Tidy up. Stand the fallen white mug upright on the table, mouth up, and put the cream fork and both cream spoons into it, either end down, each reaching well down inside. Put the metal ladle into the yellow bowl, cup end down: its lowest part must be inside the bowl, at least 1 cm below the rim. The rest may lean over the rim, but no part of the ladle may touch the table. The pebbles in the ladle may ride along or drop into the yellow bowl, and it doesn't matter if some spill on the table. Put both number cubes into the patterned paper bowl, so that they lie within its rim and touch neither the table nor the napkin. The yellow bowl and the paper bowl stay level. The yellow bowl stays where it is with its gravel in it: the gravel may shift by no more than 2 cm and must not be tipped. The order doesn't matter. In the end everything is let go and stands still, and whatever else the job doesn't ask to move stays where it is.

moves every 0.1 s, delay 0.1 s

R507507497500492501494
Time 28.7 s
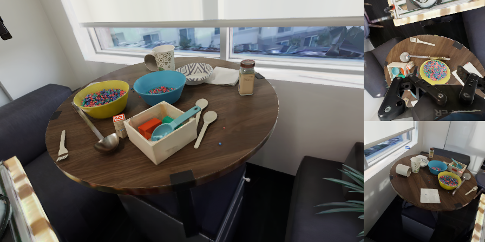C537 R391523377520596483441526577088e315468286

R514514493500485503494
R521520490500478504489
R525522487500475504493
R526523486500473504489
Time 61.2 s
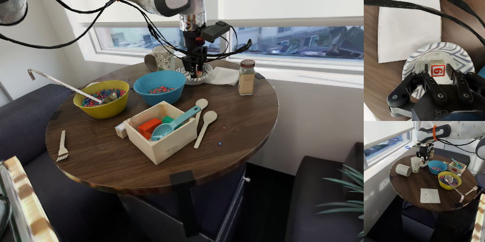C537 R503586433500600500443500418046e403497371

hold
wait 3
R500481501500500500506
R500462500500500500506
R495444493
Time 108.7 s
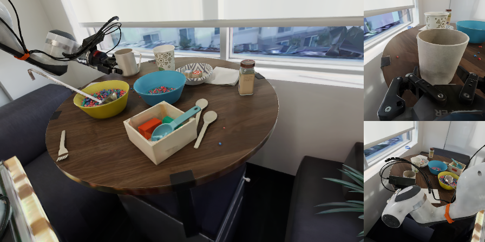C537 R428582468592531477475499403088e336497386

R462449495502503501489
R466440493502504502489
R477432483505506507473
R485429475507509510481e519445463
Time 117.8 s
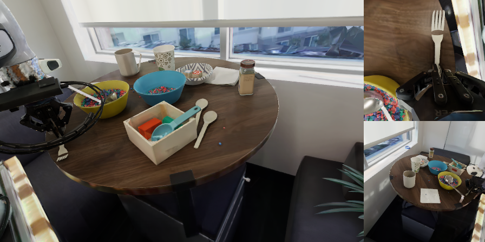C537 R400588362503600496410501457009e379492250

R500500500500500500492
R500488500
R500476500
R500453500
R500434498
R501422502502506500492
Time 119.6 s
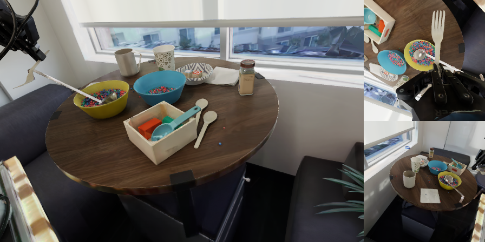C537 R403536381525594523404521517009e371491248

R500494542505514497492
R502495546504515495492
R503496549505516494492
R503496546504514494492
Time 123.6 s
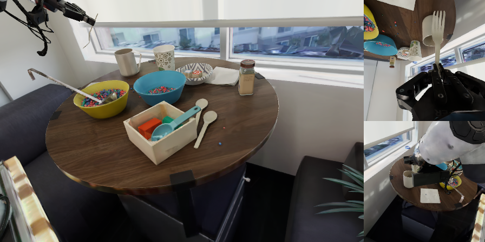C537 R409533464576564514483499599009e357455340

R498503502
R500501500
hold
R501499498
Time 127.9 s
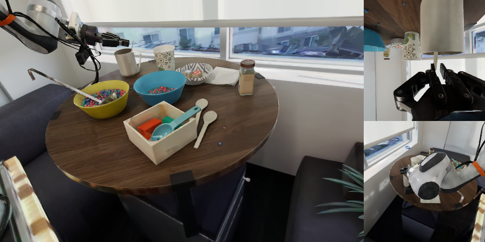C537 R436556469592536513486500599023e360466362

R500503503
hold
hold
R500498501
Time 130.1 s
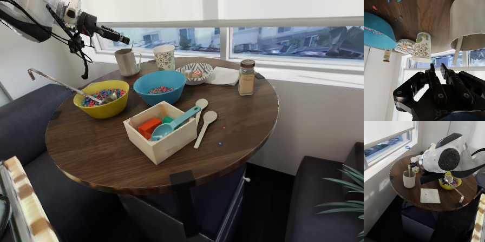C537 R441551455582555516473512596021e363457344

R519501453488493516500
R519502453488492516500
R518503455489493516500
R519502454489493516500
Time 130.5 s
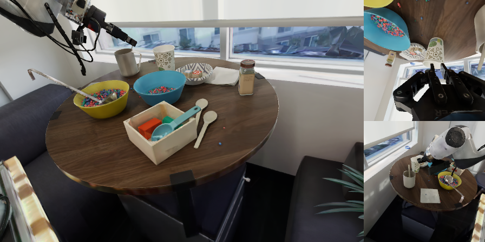C537 R450551443572568513465519592021e365455336

R519502454489493517500
R518503457489492516500
R519503457489492516500
R519503458489492516500
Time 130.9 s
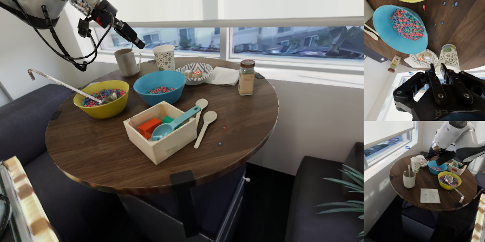C537 R459551431560579508457523587021e367454331

R518503460490492516500
R519502460490493516500
R521501459489493516500
R520500461488493515500
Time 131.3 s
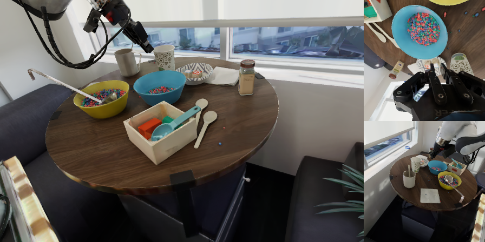C537 R466552420548588505447525581021e368454329

R522500462488493516500
R523501463487493516500
R523503465488494516500
R525504465487494516500
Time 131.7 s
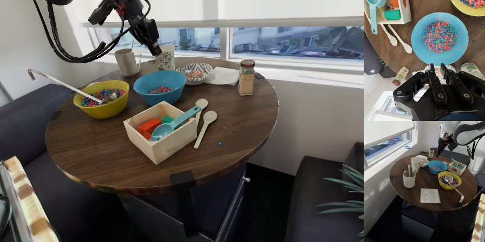C537 R474551408535594498438525575021e370454329

R526504465487493517500
R525503468488494516500
R526502468488494516500
R526502468488493517500
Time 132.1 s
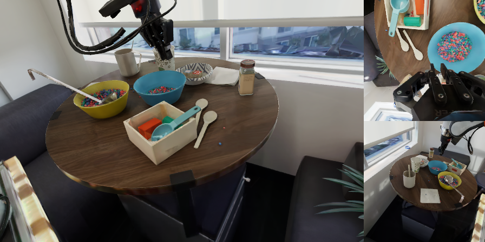C537 R482552396522597488430524568021e375457334

R525502470488494517500
R527502469488494517500
R528501469488493517500e537526530
R527501471489494516500e538527527
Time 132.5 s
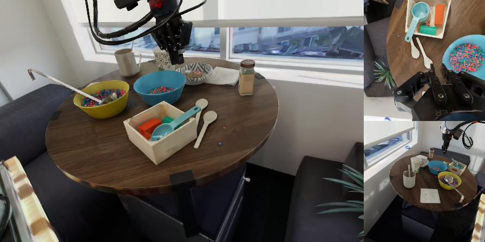C537 R490552385510597478423521560021e382461342

R527505472488493517500
R526509473488493519500
R521510480490494517500
R519520485490494517500
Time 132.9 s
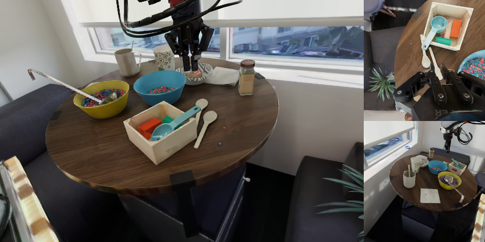C537 R499553373498594466416517552021e392468348

R516526489490494517500
R512528492490494516500
R510527496492495514500
R507523499493496512500
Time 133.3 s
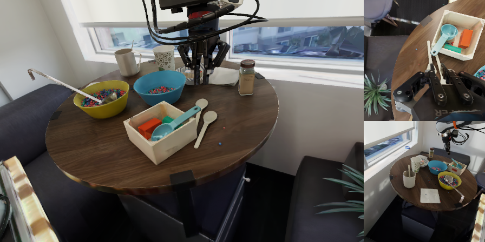C537 R504561367487589456411510545021e402479354

R505517502495497510500
R503512503496498509500
R501508504497498507500
R500506504498499506500
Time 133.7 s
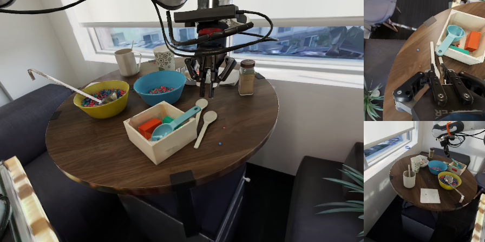C537 R506568365482584449409505542021e409489357

R499504504499499506500
R498504503499499506500
R498504503499499506500
R498503503499500505500
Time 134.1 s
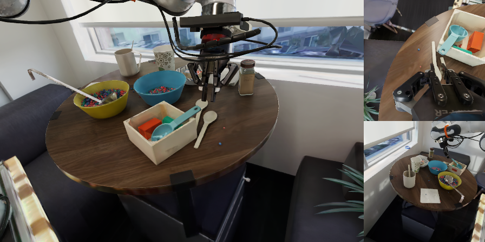C537 R507571364479582447408503540021e412493358

R497501504499500504500
R497498505500500503500
R496496506
R495495506
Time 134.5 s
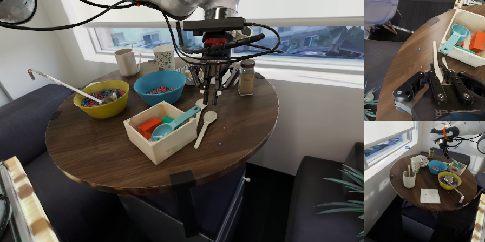C537 R508573364478581445408502539021e413496358

R494494505
R495496505
R497498504
R499501502
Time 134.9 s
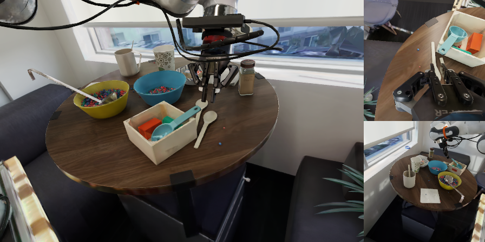C537 R506571365477581445408500539021e413496358

hold
R500502500
hold
hold
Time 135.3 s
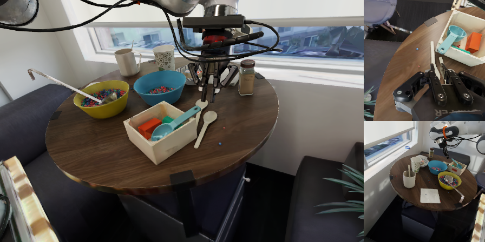C537 R506572365476581446408500539021e414497358

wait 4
R497509494500500500505
R495519488500500500505
R496519488
R495523486
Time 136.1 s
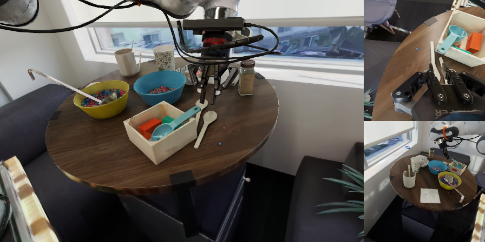C537 R506574364476580446408499540026e414497358

R495522486
R495518488
R495515489
R494512490
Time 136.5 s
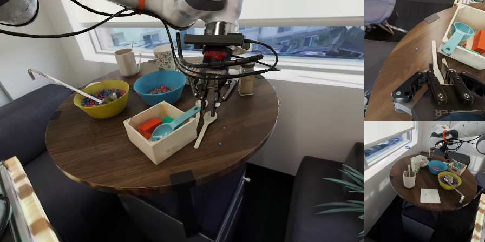C537 R505581361475580446408498539026e414497358

R494510490
R494509491
R494506492
R494504493
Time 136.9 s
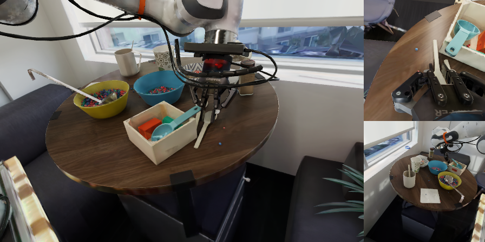C537 R505584359475580446408498539026e414496358

R495504494
R495503494
R495503495
R495503495
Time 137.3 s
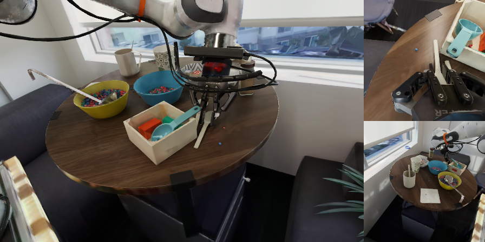C537 R504586358475580446408497539026e414496358

R495503495
R495501496
R495500496
R496499497
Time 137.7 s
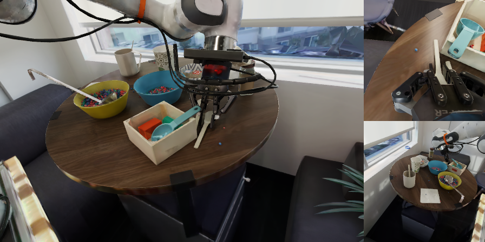C537 R504587358475580446408497539026e413496358

R496499497
R496499497500500497474
R494499496499500498474
R493500495499500499478
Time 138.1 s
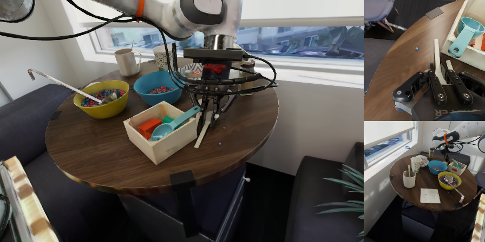C537 R505586359476582447408499539019e413494358

R494502494498500500485
R496503493498500500485
R499503495498500500485
R501502497
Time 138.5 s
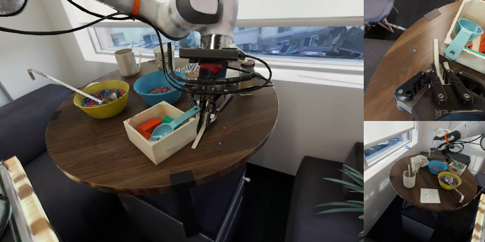C537 R503586358477581447408500539015e411492358

R502501499
R502501499
R502501500
R502501500
R502501500
R502501500
R502501500
R502501501
R502501501
R502501501
R502501501
R502501501
R502501501
R502501501
hold
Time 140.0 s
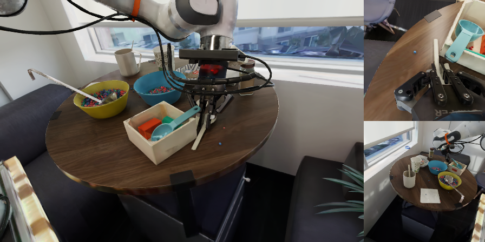C537 R503586357477581446408500539015e411492358

hold
hold
hold
hold
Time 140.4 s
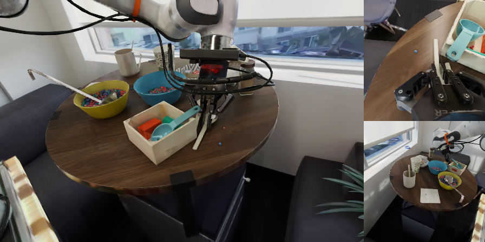C537 R503586357478581446408501539015e411492358

hold
R498501500501501501514
R498501500501501501508
R498501500501501501508
hold
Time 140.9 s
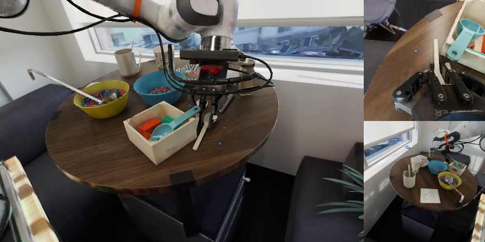C537 R503587357477581445408500539025e411493358

R499497501
R499497501
R499497501
R499497501
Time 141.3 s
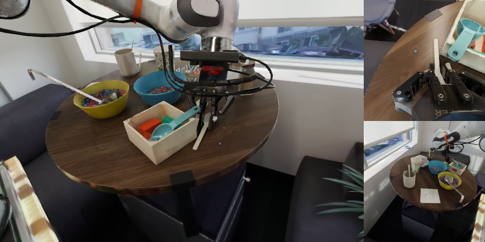C537 R503587357477581446408500539023e412493358

R499497501
R498497501
R498498501
R498498501
R497498498
R496499495
R495499494
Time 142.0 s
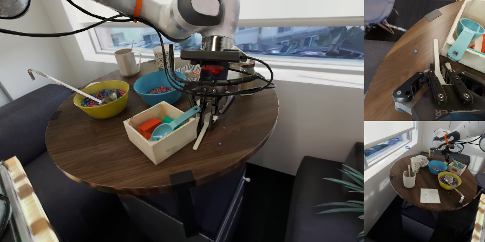C537 R504587357477581446408500540023e412493358

R495499494
R495499495
R495500496
R496500496
R496500497500499500477
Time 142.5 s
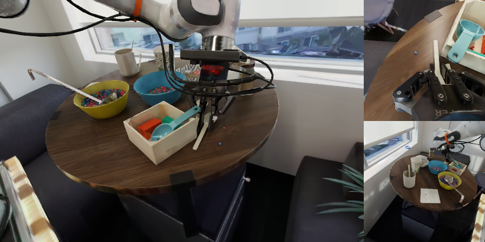C537 R503587356476581447409500540023e412492358

R498500498500499500477
R500500499500498499481
R502501501499498499488
R502501501499499499488
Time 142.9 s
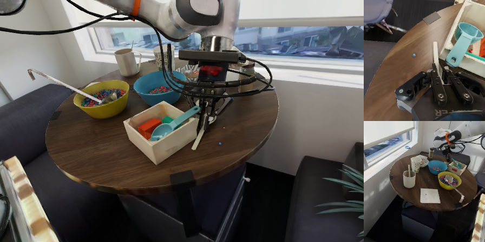C537 R502586355475581447409498540012e411491357

R502501501499499499488
R503501500
R503501499
R502501499
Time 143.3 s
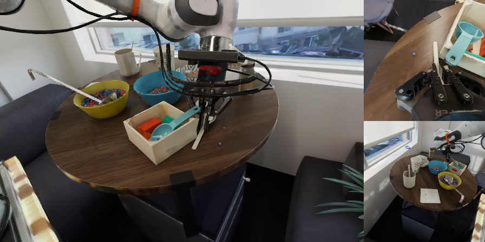C537 R502586356476581447408499539012e411491357

R502501499
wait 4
R508496502
R515491505
R522480506
R527470506
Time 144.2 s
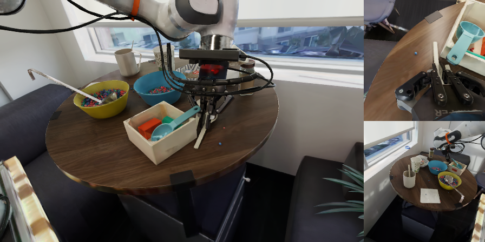C537 R504585356478581446408500539012e411492357

R524455504
R521444504
R512434506501501501490
R505427509502502500490
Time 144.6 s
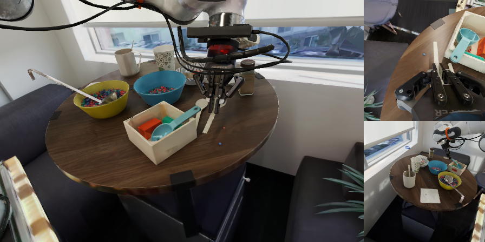C537 R510573357478582447408501540012e414494356

R495425515504505497490
R486424519506507494490
R475429529509510492490
R465435537511513490490
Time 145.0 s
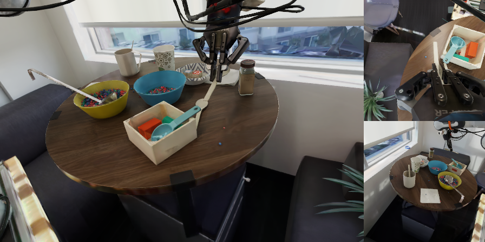C537 R511552360481585450410506544012e412490354

R457454543511513492490
R453473543510512494490
R452488541509511495490
R464498528507508497490
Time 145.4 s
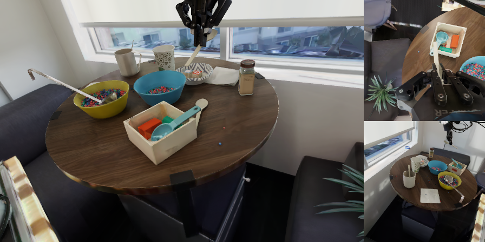C537 R502536372486590459416511554012e404480352

R466503527507507497490
R465504528508508496490
R462503534509509495490e470472484
R466501528507507496490
